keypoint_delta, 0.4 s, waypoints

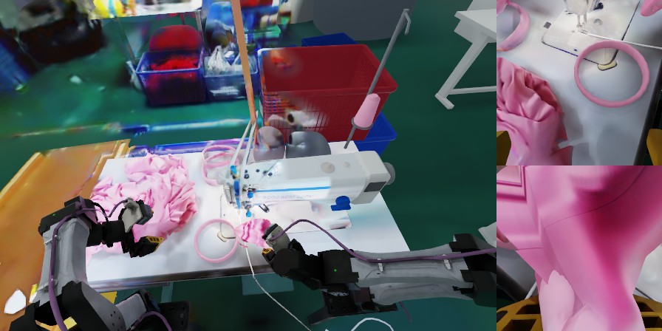R 49 695 242, -50 61 62, 74 -7 67, 28. L -296 631 281, 66 63 41, 51 2 -86, 89. Camera 907, -2 78 62, 100 3 0

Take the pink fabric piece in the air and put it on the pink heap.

R473456532471490452417496424 L562488500505485441553491471
